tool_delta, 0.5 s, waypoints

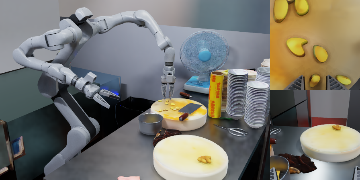R -125 637 1544, 87 38 -32, -35 3 -94, 119. L 231 765 1935, -1 100 0, -100 -1 1, 33. Camera 875, 0 34 94, 100 0 0

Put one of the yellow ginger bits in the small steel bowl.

L499500520500500501501
